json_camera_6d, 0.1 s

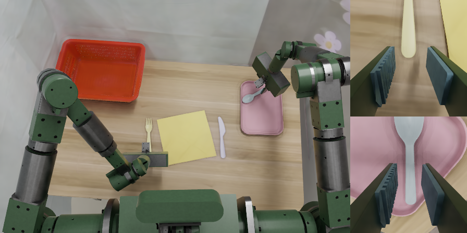R 350 -115 1238, -1 35 94, -48 -82 30, 25. L -101 145 1143, 0 1 100, 100 -2 0, 33. Camera 1176, 0 -35 -94
{"right": {"position": [0.350, -0.115, 1.238], "rotation": [-0.876, 0.450, -0.175, -0.483, -0.822, 0.303], "gripper": 0.025}, "left": {"position": [-0.101, 0.145, 1.143], "rotation": [-0.020, -1.000, 0.008, 1.000, -0.020, 0.003], "gripper": 0.033}}

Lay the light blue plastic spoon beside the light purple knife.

{"right": {"position": [0.350, -0.110, 1.251], "rotation": [-0.878, 0.446, -0.172, -0.478, -0.824, 0.305], "gripper": 0.030}, "left": {"position": [-0.100, 0.145, 1.143], "rotation": [-0.020, -1.000, 0.008, 1.000, -0.020, 0.003], "gripper": 0.033}}
